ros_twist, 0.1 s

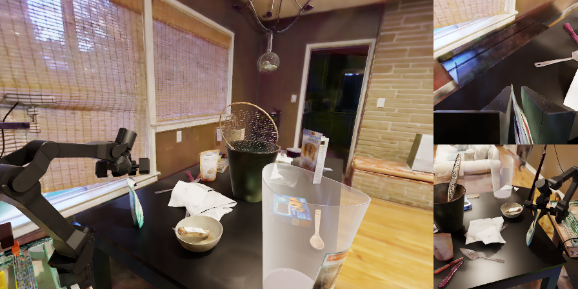R 253 224 199, 43 70 -57, 85 -52 2, 11. Camera -82 -591 516, 71 67 -23, 69 -72 3

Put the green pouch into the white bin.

twist: {linear: {x: 0.010, y: 0.000, z: 0.006}, angular: {x: 0.10, y: -0.04, z: -0.07}}
gripper: {position: 0.000}
